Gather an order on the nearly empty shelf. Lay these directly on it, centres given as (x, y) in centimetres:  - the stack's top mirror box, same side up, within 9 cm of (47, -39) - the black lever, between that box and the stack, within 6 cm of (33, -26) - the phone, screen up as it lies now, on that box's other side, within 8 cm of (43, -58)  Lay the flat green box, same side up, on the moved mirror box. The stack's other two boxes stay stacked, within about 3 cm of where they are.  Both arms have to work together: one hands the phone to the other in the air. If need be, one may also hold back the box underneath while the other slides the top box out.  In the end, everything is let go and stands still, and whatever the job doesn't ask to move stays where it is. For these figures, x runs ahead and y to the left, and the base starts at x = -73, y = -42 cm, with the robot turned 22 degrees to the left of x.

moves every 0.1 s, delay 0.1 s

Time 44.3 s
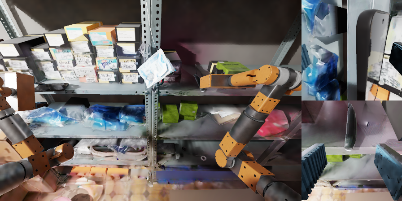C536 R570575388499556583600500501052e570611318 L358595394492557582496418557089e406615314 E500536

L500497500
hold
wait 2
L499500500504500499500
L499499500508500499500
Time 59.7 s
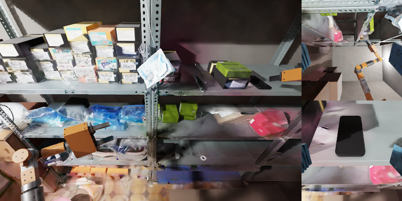C536 R656570397498556583600500502088e640601312 L454621353590500544500400500088e425652260 E500536

done
